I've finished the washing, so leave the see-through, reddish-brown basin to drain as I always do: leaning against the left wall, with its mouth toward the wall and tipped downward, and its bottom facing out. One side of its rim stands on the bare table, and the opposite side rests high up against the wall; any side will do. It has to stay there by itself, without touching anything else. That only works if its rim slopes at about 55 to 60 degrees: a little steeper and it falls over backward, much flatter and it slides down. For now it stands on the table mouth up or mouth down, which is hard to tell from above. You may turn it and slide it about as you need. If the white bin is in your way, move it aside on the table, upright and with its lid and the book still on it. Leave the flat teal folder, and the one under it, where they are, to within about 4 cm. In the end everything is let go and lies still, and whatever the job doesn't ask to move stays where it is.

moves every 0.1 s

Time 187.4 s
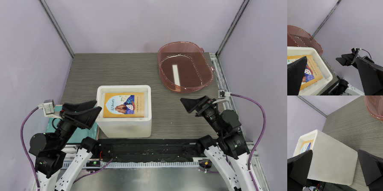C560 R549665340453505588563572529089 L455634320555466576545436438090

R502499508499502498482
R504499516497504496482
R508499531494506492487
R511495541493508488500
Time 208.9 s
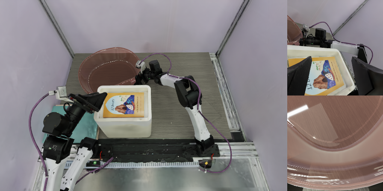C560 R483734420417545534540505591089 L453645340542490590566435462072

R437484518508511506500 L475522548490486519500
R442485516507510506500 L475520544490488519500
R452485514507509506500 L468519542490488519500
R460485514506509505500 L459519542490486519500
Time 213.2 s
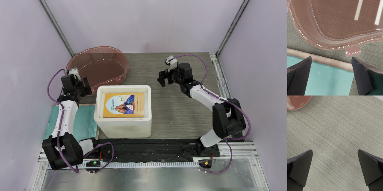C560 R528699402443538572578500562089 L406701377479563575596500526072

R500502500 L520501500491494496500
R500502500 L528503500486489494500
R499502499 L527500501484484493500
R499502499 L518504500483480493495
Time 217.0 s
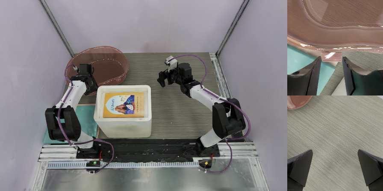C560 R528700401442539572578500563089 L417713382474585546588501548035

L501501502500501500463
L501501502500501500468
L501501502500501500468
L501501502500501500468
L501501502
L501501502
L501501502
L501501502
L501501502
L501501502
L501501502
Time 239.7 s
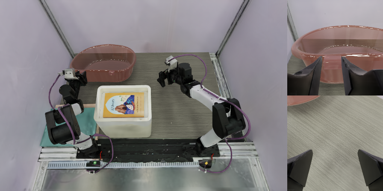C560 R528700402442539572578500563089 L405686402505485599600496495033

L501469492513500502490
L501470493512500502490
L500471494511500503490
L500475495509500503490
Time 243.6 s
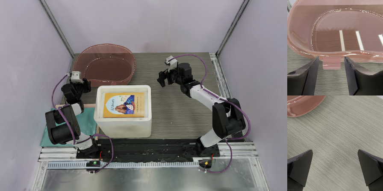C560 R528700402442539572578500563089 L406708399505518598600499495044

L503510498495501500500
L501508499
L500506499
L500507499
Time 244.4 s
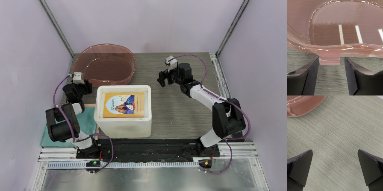C560 R528700402442539572578500563089 L406713398506523597600499494044

L502502497
L502503496
L502501497
L502501497
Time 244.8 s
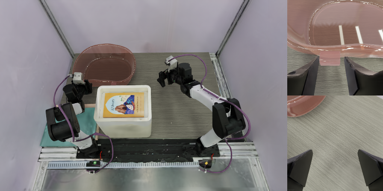C560 R528700402442539572578500563089 L406713399506523597600499494044

L502502496
L502502497
L501501498
hold
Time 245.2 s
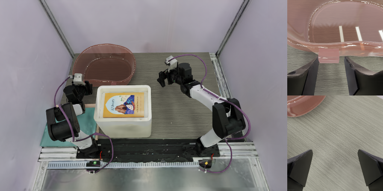C560 R528700402442539572578500563089 L406714398506522597600500494044

hold
hold
hold
hold
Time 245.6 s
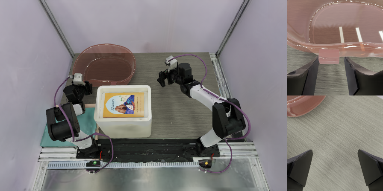C560 R528700402442539572578500563089 L406713398506521598600500494044

hold
L498500499
L495498498
L495498498
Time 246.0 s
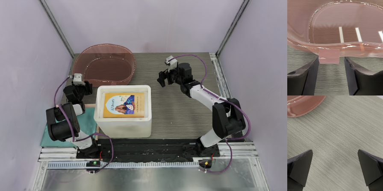C560 R528700402442539572578500563089 L406713398506521598600499494044

L495498498500500500460
L498498499500501500460
L499498499500501500469
L499498499500501500468
L499498499500501500468
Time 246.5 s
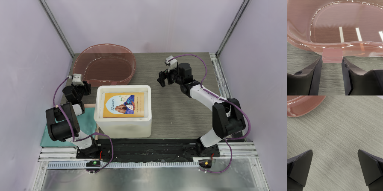C560 R528700402442539572578500563089 L405713397506521598600499494033

hold
hold
hold
hold
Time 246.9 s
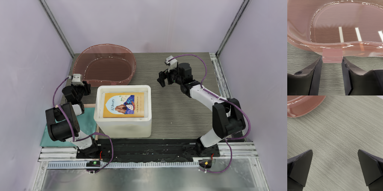C560 R528700402442539572578500563089 L405713397506521598600499494033

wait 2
L500491501503500500490
L500484501506500500490
L500471502511499499490
L500458504517499499490
L500443506524499498490
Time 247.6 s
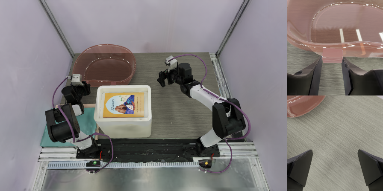C560 R528700402442539572578500563089 L405712397506519598600498494033

L500428508530499499490
L500418510534499499490
L500428508530499501490
L499424508531499501490
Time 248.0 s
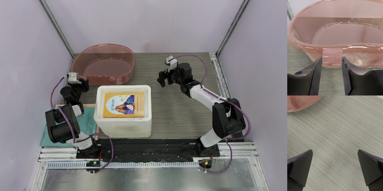C560 R528700402442539572578500563089 L405701399506503600600496495033

L499423508531498501490
L499418508533498501490
L499427507529498502490
L499429507528497502490
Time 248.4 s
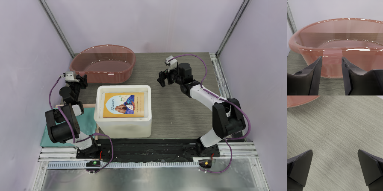C560 R528700402442539572578500563089 L405691400505489599600496494033

L499434507526497502490
L499442506523497501490
L497450505520497501490
L497458503517497501490
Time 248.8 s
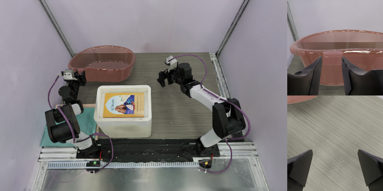C560 R528700402442539572578500563089 L404685401505481598600497494033

L497463502516497501490
L498464503515497501490
L499465503514497501490
L498467502513497501490
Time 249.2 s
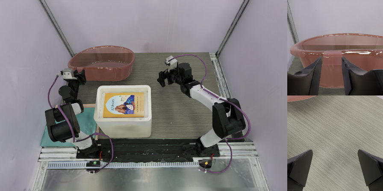C560 R528700402442539572578500563089 L404682402504477597600497495033

L498471499512497502490
L498477497510498502490
L499483497508499502490
L499488498506499502490
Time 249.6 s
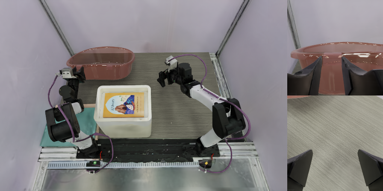C560 R528700402442539572578500563089 L404677402503470595600498496033

L500492498503500502490
L500496499
hold
hold
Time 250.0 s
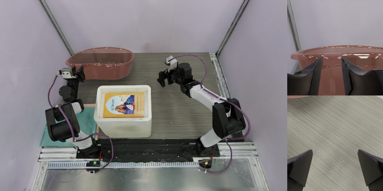C560 R528700402442539572578500563089 L404676402503468595600499496033

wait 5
L500494500502499500490
L499487501504499500490
L498474503508497500490
L497463504512496500490
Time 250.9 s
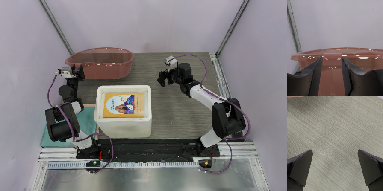C560 R528700402442539572578500563089 L404673403503465594600499497033

L496452506516494500490
L496446506518492499490
L495446505518491499490
L495451505517491499490
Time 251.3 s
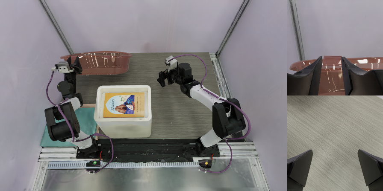C560 R528700402442539572578500563089 L403658406499452588600501502033

L493461503514491498490
L493469503512491498490
L493483502508493498490
L494493502505494498490
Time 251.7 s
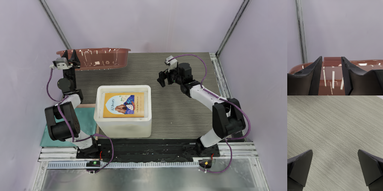C560 R528700402442539572578500563089 L403648406495443582600501507033

L495500503502496498490
L497503503501497498490
L498503503
L499503503
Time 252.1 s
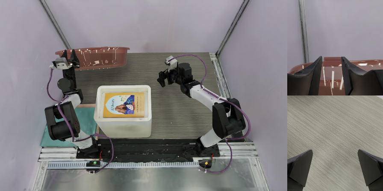C560 R528700402442539572578500563089 L402649406493443582600500509033

L498502503
hold
L500497500
L500495498
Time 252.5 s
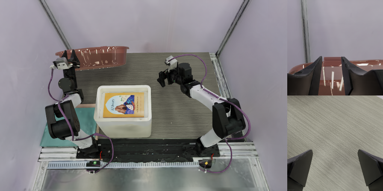C560 R528700402442539572578500563089 L401650407490443582599499511033

L501496498
L501498499
hold
hold
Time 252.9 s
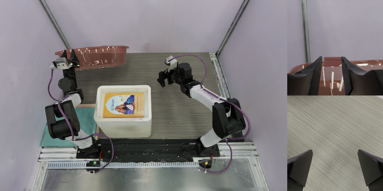C560 R528700402442539572578500563089 L401649407490442581599499511033

hold
hold
hold
hold
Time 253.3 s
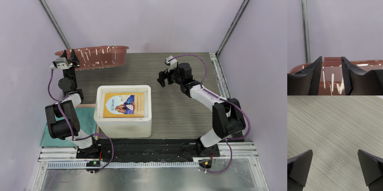C560 R528700402442539572578500563089 L401649407490442581599499511033

hold
hold
hold
hold
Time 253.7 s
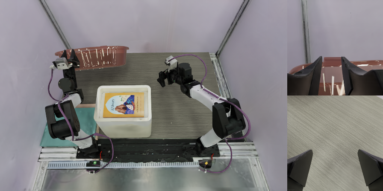C560 R528700402442539572578500563089 L401649407490442581599499511033

hold
hold
hold
hold
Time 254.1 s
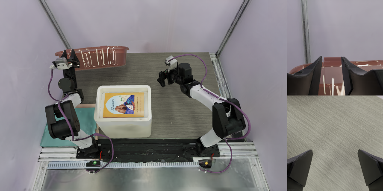C560 R528700402442539572578500563089 L401649407491442581599499511033

hold
hold
hold
hold
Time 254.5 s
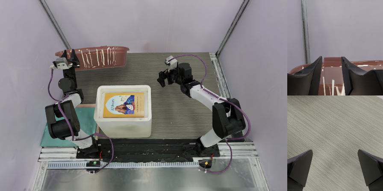C560 R528700402442539572578500563089 L401649407491442581599499511033

hold
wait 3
L500499502497500500490
L499497503495500499490
L499494505492500499490
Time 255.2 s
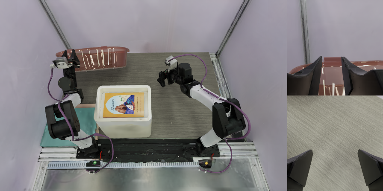C560 R528700402442539572578500563089 L401650408491445583599499511033

L498489505490499499490
L498485506487498499490
L497486508483497499490
L495492510480496499490
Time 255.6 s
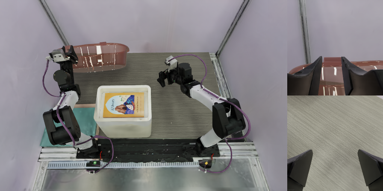C560 R528700402442539572578500563089 L400643410490453588599499511033

L493499511477494498490
L490507511474493497490
L488513511472491496490
L487515507471491496490
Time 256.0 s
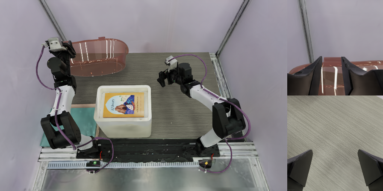C560 R528700402442539572578500563089 L399639413485471595599499515033

L487516504471490496490
L488517501471490495490
L489519500471490495490
L489525501470490494490
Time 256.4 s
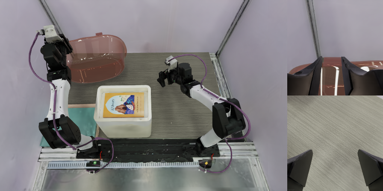C560 R528700402442539572578500563089 L397636413477488597597499523033

L488533504468490493490
L487541505466489492490
L488544504465489491490
L488544501467488490490
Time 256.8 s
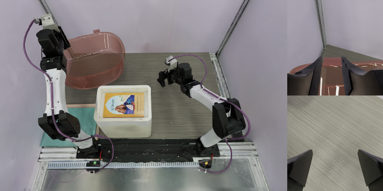C560 R528700402442539572578500563089 L394635415467513594594500533033

L489541498469487489490
L487541495472484488490
L485540494474482488490
L478542492479478490490
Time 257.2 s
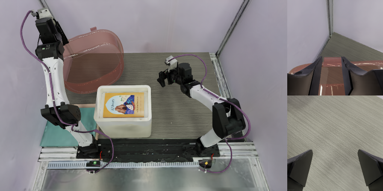C560 R528700402442539572578500563089 L391636415458530586590499544033

L471543490484475492490
L463544488488473494490
L458539489491472496490
L451533490494472498490
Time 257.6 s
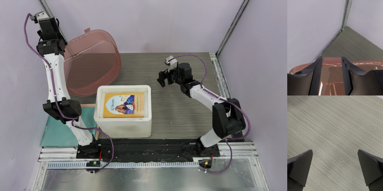C560 R528700402442539572578500563089 L383643413441539570576500565033

L446530490496471499490
L444529489497470500490
L446527488498470500490
L451526487498471500490
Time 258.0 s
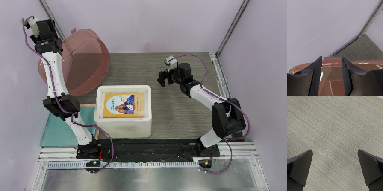C560 R528700402442539572578500563089 L368647410424538552556500583033

L454526486498471500490
L458527479497471500490
L461529474496471499490
L464530468495471499490
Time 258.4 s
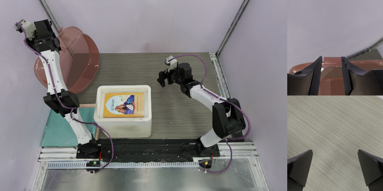C560 R528700402442539572578500563089 L357650407413536534535496594033

L467532466493473499490
L474531470492478499490
L479532471490481498490
L481532473489484498490
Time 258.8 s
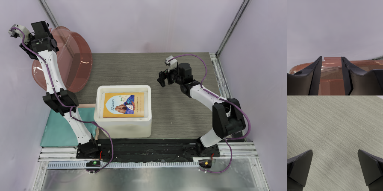C560 R528700402442539572578500563089 L352651401408535519518492598033

L483532475488485498490
L484532477488487498490
L485532478487488498490
L486532479486489498490
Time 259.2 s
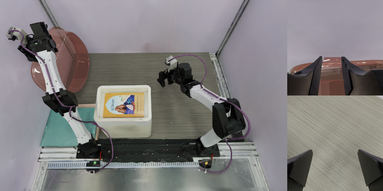C560 R528700402442539572578500563089 L350651398407535514511490599033

L486533479486490498490
L487533480486490497490
L488534480485490497490
L490534480485491496490
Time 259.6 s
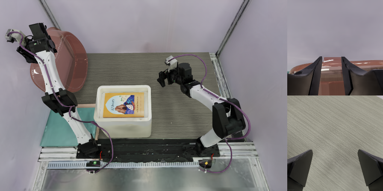C560 R528700402442539572578500563089 L348652396406534509505488599033

L491533482484493497490
L491533484484494497490
L491532485484494497490
L492532485484495496490
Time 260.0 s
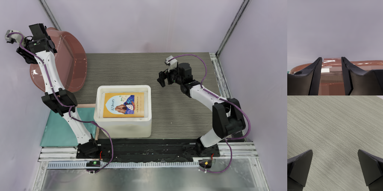C560 R528700402442539572578500563089 L348652395406533507503488599033

L494532486484496496490
L494531486484496496490
L495531487484497496490
L499529490484499494490
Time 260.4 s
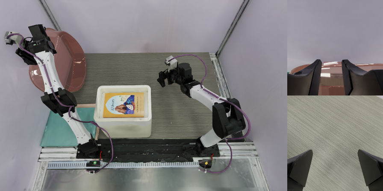C560 R528700402442539572578500563089 L346653393405532503499488599033

L501527492484500494490
L501526493485501494490
L501526493485501494490
L501526492485501494490
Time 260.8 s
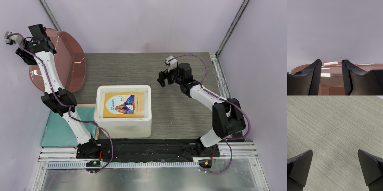C560 R528700402442539572578500563089 L346653393405532502498488599033

L501526493485501494490
L501526493485501494490
L501525493485501495490
L501525492485501495490
L501525493485501495490
L501525493486501494490
L501525493486501494490
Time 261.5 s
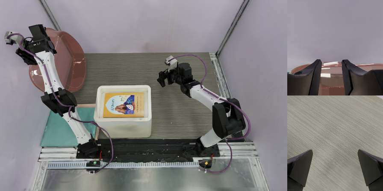C560 R528700402442539572578500563089 L346653393405532502498488599033

L501525493486501494490
L500500500500500500490
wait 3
L504495500497502502490
L508488501496503504490
L516480502493507506490
L524471504491512508490
L535470507490518506490
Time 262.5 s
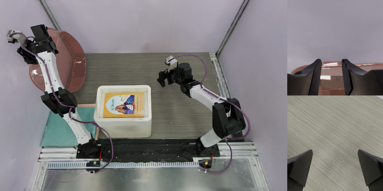C560 R528700402442539572578500563089 L347652395404528504501491600033

L543470509489523505490
L548472514490527502490
L549475519492530500490
L548478525494532497490
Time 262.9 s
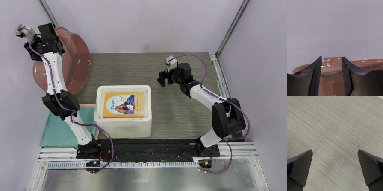C560 R528700402442539572578500563089 L356649399405527518519500598033

L548481529496533496490
L551484532497533495490
L556486536498535494490
L549488531499529494490
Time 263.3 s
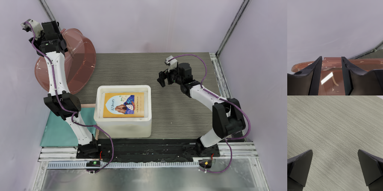C560 R528700402442539572578500563089 L365647406412531535539505592033

L551493532500529493490
L552499533500528492490
L546500532502524492490
L545507535503523490490
